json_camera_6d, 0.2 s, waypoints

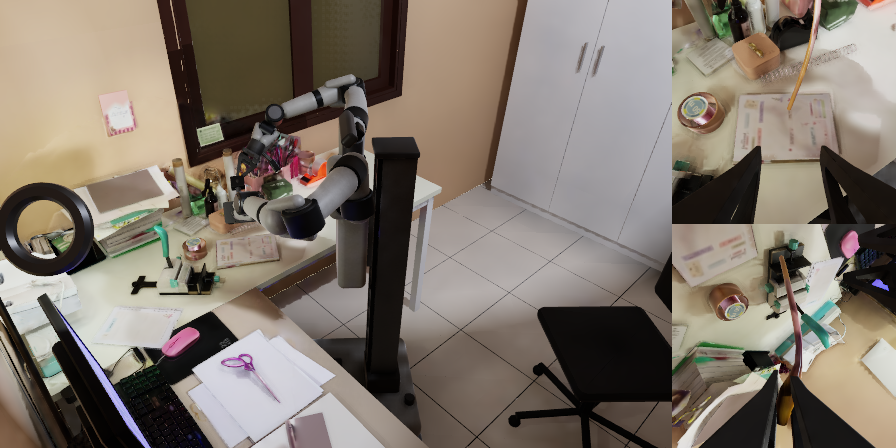R -327 -161 1688, -48 88 -6, 13 0 -99, 8. L -303 -31 1606, -15 10 98, 98 -12 16, 43. Base. Camera 1111, 0 -83 -56
{"right": {"position": [-0.327, -0.161, 1.688], "rotation": [0.868, 0.483, 0.111, 0.128, -0.002, -0.992], "gripper": 0.008}, "left": {"position": [-0.303, -0.031, 1.606], "rotation": [-0.129, -0.989, 0.077, 0.981, -0.115, 0.158], "gripper": 0.043}, "base": [0.000, 0.000, 0.000]}

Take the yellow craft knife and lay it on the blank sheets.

{"right": {"position": [-0.328, -0.160, 1.687], "rotation": [0.869, 0.482, 0.115, 0.132, -0.003, -0.991], "gripper": 0.003}, "left": {"position": [-0.304, -0.038, 1.613], "rotation": [-0.116, -0.991, 0.066, 0.982, -0.104, 0.156], "gripper": 0.044}, "base": [0.000, 0.000, 0.000]}
